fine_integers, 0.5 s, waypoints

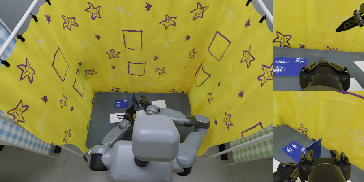R 582 32 175, 69 38 -62, 57 -81 15, 60. L 569 79 58, 91 -17 -37, -12 -98 16, 1. Camera -106 15 1444, 52 2 -86, 4 -100 -1
58244,3186,17525,-25505,-9065,-13050,6032,56901,7915,5819,24511,-229,16277,119

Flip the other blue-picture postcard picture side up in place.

58467,3454,18337,-25365,-9001,-13247,5988,56781,5100,6380,22948,3978,14239,0
